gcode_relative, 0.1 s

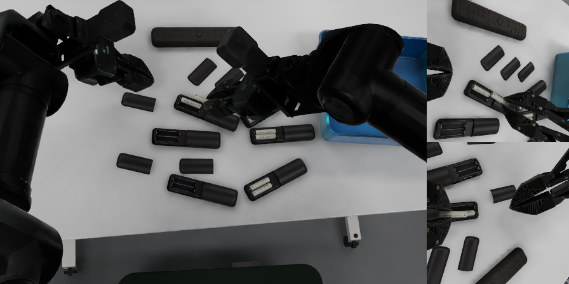R 515 85 62, 26 46 -85, 86 -51 -1, 10. L 564 207 53, 7 -66 -75, -99 -11 1, 0. Camera 161 220 872, 31 -16 -94, -6 -99 14

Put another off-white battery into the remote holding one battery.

T1 G91 G1 X-0.4 Y3.5 Z-8.8 A-0.3 B0.6 C2.0 S3.4
